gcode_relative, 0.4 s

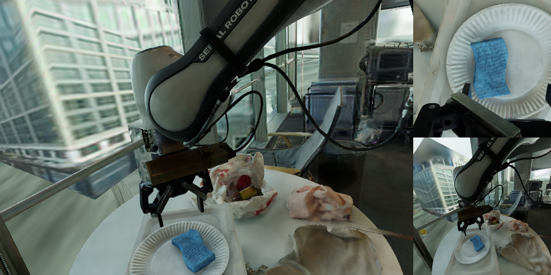R 572 260 268, 0 1 -100, 19 98 1, 84. Camera 157 435 602, 80 -51 -33, -57 -81 -12

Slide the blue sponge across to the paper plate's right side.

G91 G1 X0.3 Y-0.2 Z0.6
